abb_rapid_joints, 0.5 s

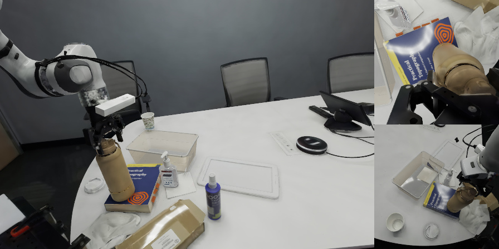R joints -14 5 20 -144 -14 145 -80, 446 37 266, -4 -10 -99, -99 -11 5, 87. Camera 118 -541 634, 72 52 -46, 54 -84 -10
MoveAbsJ [-13.9,5.0,19.6,-144.2,-13.8,145.0,-80.4], vmax, fine, tool0;
g_MoveTo 87.1;

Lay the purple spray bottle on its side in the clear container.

MoveAbsJ [-15.3,2.7,17.1,-135.1,-15.7,132.5,-76.6], vmax, fine, tool0;
g_MoveTo 87.2;
